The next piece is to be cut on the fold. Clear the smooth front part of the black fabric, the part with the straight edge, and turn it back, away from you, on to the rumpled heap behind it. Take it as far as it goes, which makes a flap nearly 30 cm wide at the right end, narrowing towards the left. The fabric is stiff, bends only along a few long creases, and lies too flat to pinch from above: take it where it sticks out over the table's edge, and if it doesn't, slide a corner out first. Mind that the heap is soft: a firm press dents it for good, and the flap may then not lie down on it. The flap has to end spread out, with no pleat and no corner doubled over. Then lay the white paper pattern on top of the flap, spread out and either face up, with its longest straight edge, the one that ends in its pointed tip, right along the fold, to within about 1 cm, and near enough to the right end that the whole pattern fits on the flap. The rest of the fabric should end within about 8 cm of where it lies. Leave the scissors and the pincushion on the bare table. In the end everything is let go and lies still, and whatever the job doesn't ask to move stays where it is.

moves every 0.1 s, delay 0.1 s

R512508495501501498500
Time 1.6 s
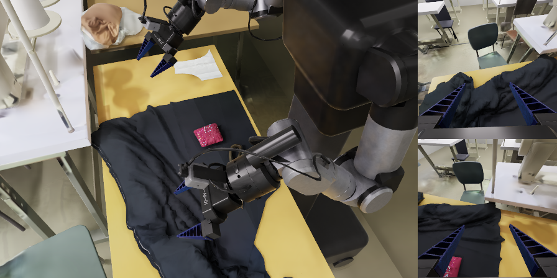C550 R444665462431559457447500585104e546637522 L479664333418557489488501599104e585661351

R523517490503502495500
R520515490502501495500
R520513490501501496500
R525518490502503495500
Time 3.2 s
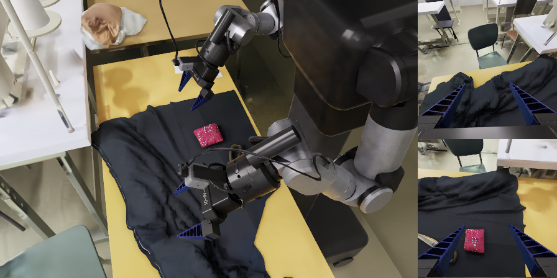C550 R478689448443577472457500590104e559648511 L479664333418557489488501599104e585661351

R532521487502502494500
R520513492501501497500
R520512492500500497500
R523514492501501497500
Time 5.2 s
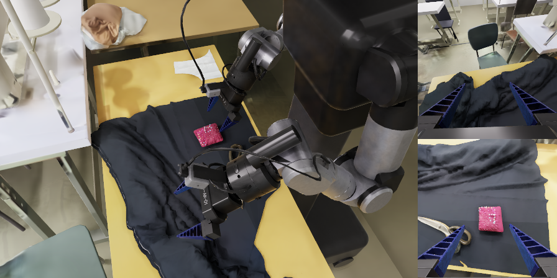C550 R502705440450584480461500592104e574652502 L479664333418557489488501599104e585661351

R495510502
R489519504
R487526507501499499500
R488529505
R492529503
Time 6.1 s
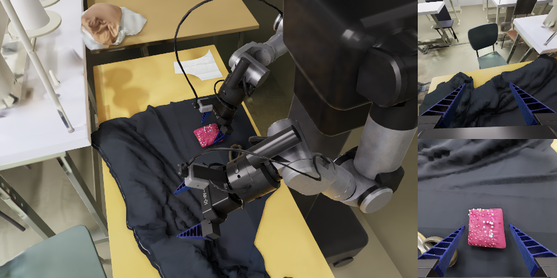C550 R496725441451585479460500592104e572652502 L479664333418557489488501599104e585661351

R500505500500500500460
R500500499500500500460
R500500499500500500460
R500500500500500500460
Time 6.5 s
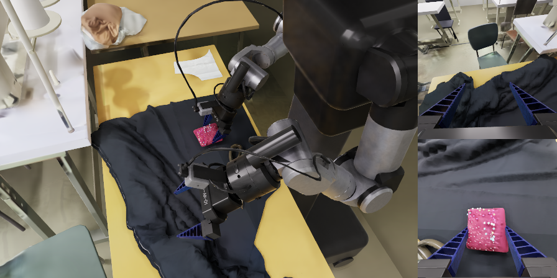C550 R496726441451585479460500592076e572653501 L479664333418557489488501599104e585661351

R500500500500500500460
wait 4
R499492501
R499483501
R497477502
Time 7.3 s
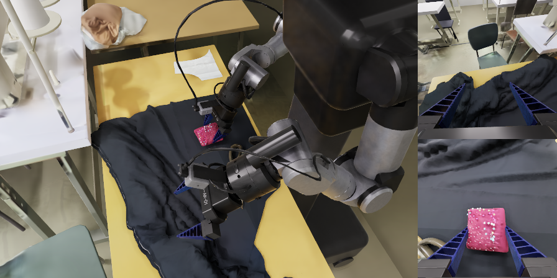C550 R496724441452585479460500592076e572653501 L479664333418557489488501599104e585661351

R497477503
R497478503
R497478502
R497487501
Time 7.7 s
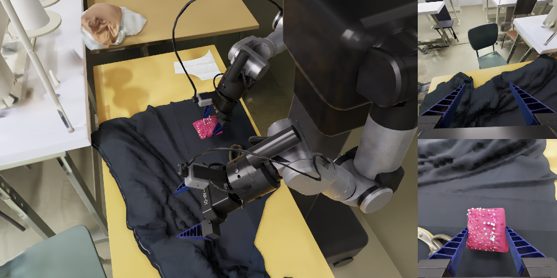C550 R496715442452585479461500592076e571652503 L479664333418557489488501599104e585661351

R498495501
hold
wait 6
R492499513500504500490
R485499526500508500490
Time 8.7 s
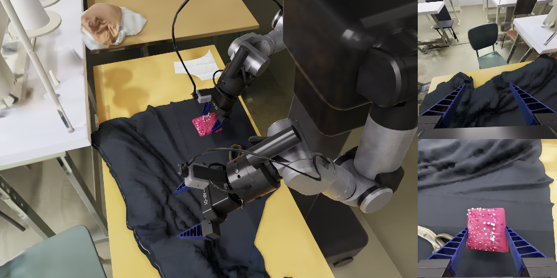C550 R495713443451585479461500592076e570652504 L479664333418557489488501599104e585661351

R486499524500507500490
R487499524500507500490
R484499529500508500490
R481499533500509501490
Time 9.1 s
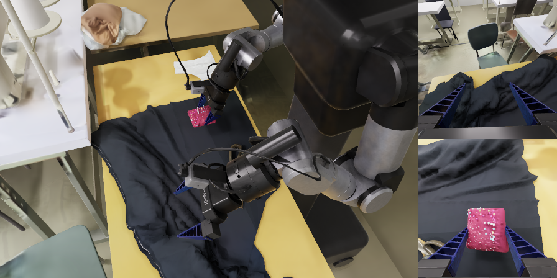C550 R489712453450585484471500596076e570650506 L479664333418557489488501599104e585661351

R487499521500506501490
R488500521500507500490
R485500527499509500490
R480498534500509501490
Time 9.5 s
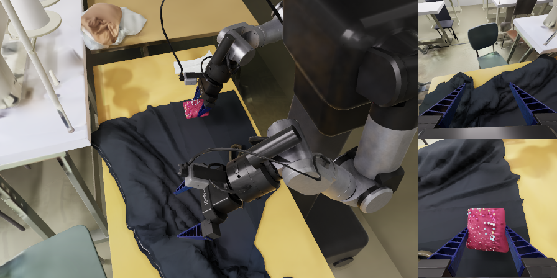C550 R484712464448585490481500598076e569649509 L479664333418557489488501599104e585661351

R487499522500506500490
R487499521500506500490
R483499526500508500490
R480499533501510501490
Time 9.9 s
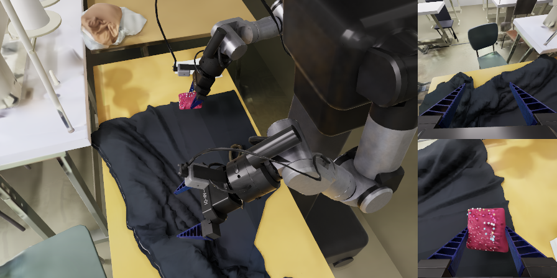C550 R477712476447585496493500600076e567647511 L479664333418557489488501599104e585661351

R487499521500506501490
R487499521500506500490
R482499527500508500490
R479499533500509501490
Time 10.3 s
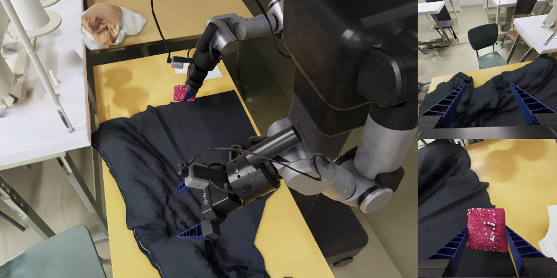C550 R472712485447585501501500600076e564647512 L479664333418557489488501599104e585661351

R487500521500506501490
R486500521500506500490
R482500526499508500490
R479499533500509501490
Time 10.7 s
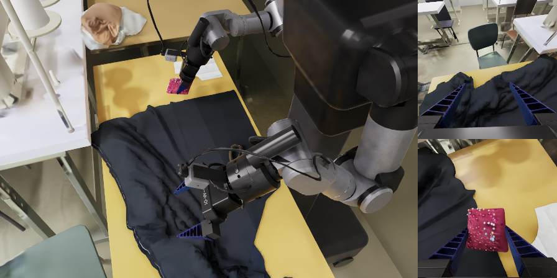C550 R465712497448585507513500599076e560646514 L479664333418557489488501599104e585661351

R486500520500506501490
R486500520500506500490
R482501525500507500490
R478500532500509501490
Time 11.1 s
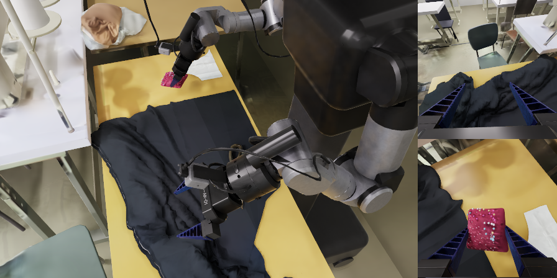C550 R460712505448585511521500598076e556646514 L479664333418557489488501599104e585661351

R486500520500506501490
R485500520500506500490
R481502525499507500490
R478501531500508501490
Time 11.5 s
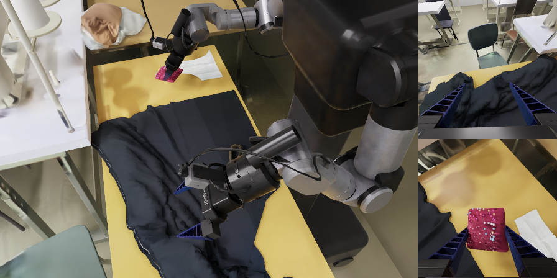C550 R453712515450585516530500595076e550645514 L479664333418557489488501599104e585661351

R486501520500505501490
R485501519500505500490
R481502526500507500490
R478500531500509501490
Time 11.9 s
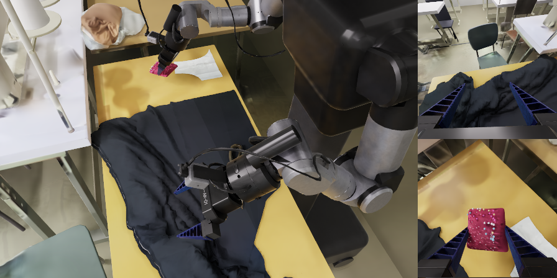C550 R447713525451585520538500592076e543644514 L479664333418557489488501599104e585661351

R486501519500506500490
R486504518500505500490
R482508524500506500490
R482509526500506500490
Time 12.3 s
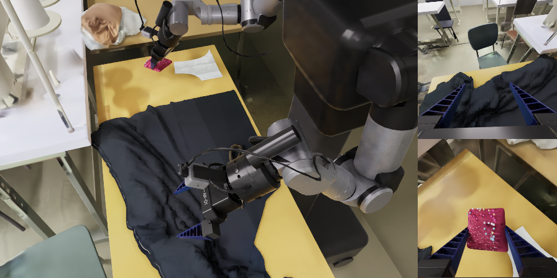C550 R440715535453585525547500588076e534642513 L479664333418557489488501599104e585661351

R487513516500503500490
R492517508
R495516505499501500490
R496513503
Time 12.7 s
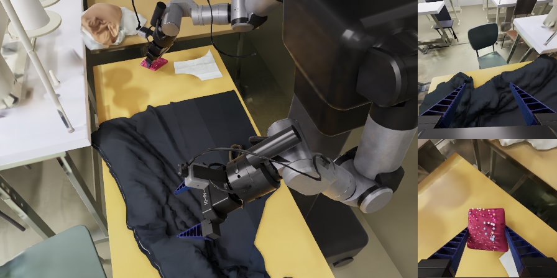C550 R435720542454585527550500586076e526639510 L479664333418557489488501599104e585661351

R497510502
R498509500
R498508499
R498507499
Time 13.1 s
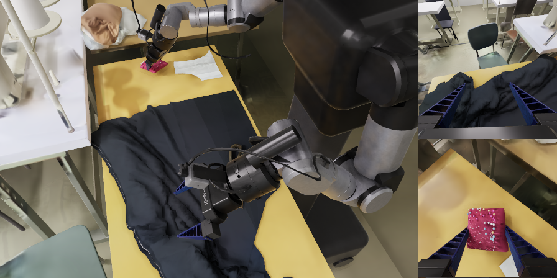C550 R435724543454585527551500586076e523639508 L479664333418557489488501599104e585661351

R498507498
R499507499
R499507498
R499504499500500500528
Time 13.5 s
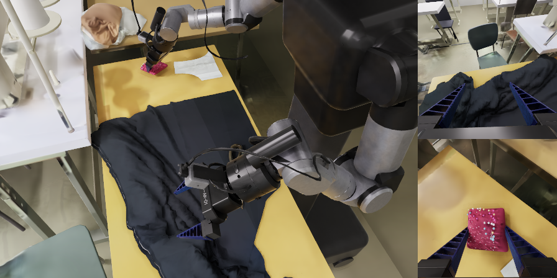C550 R434726543454585527551500586076e521639507 L479664333418557489488501599104e585661351

R499502498500500500528
R499501498500500500523
R499501498500500501505
R499501498
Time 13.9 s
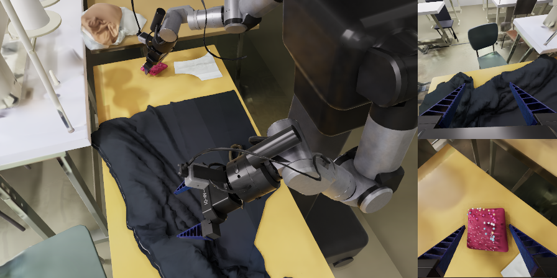C550 R434727543454585527551500586103e521638506 L479664333418557489488501599104e585661351

hold
hold
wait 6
R505486497
R510472494
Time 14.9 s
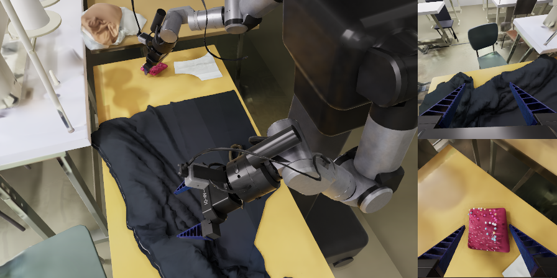C550 R434726542454585527551500586103e523639507 L479664333418557489488501599104e585661351

R515462490501497500500
R519459484501495500500
R520472478500491500500
R519484474500488500500
